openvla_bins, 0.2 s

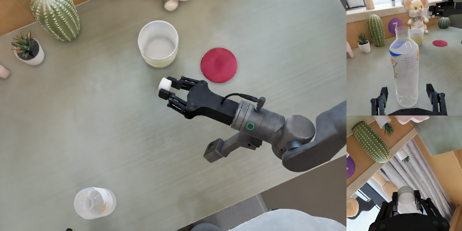R -9 -53 855, -92 -37 12, -35 67 -66, 30. L -171 243 886, 13 -93 35, 99 13 -2, 72. Camera 1038, 0 -18 -98

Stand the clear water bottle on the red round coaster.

128 127 125 136 121 126 0 128 128 128 128 128 128 255
